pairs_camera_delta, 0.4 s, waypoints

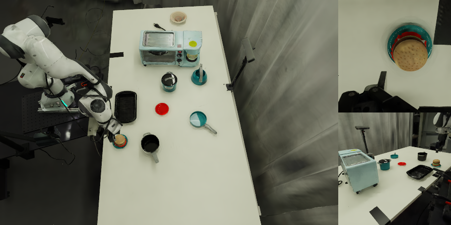R -324 124 1339, 1 46 89, -7 -89 45, 88. Camera 1403, -1 -45 -89

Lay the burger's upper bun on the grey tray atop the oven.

position x=+6 y=+43 z=+74 rotation rx=+0.2 ry=-0.2 rz=+0.6
